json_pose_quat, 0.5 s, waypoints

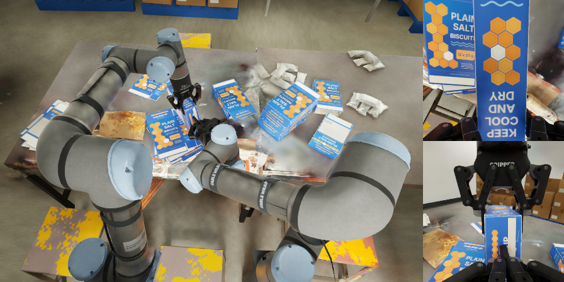R 527 24 236, 84 50 -22, 53 -85 8, 0. L 568 50 252, -15 -19 -97, 52 -85 8, 54. Camera -113 -49 1037, 56 0 -83, 3 -100 2
{"right": {"position": [0.527, 0.024, 0.236], "rotation": [0.143, -0.744, -0.238, -0.608], "gripper": 0.000}, "left": {"position": [0.568, 0.050, 0.252], "rotation": [0.070, 0.957, 0.265, -0.097], "gripper": 0.054}}

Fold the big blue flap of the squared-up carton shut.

{"right": {"position": [0.510, 0.026, 0.240], "rotation": [0.142, -0.744, -0.238, -0.608]}, "left": {"position": [0.569, 0.051, 0.252], "rotation": [0.069, 0.956, 0.267, -0.099], "gripper": 0.013}}
